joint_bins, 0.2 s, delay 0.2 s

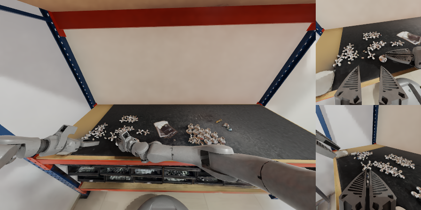R joints -8 -5 -89 -79 52 -11 -24, 502 359 71, 54 74 -41, 81 -59 0, 9. L joints 86 42 -48 -123 -20 63 -49, 428 494 136, 62 -17 -76, -26 -97 0, 75. Base. Camera 59 26 664, 85 3 -53, 2 -100 -2

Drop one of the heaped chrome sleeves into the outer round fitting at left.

128 130 128 132 127 129 130 10 128 128 128 128 128 128 128 160 128 128 128
